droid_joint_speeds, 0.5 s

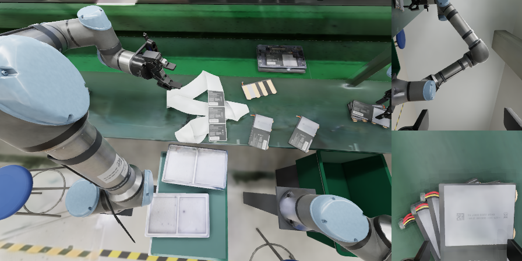R joints -120 -120 -97 -57 90 81, 458 -805 30, -6 3 -100, -93 36 7, 88. L joints -77 -108 -100 -163 35 98, 382 109 323, -37 -92 11, 4 10 99, 87. Camera 51 15 753, 33 6 -94, 7 -100 -4

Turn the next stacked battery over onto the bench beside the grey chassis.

[0.00, 0.00, -0.03, 0.03, 0.00, 0.00, 0.00, 0.00, 0.00, 0.00, 0.00, 0.00, 0.00, 0.00]
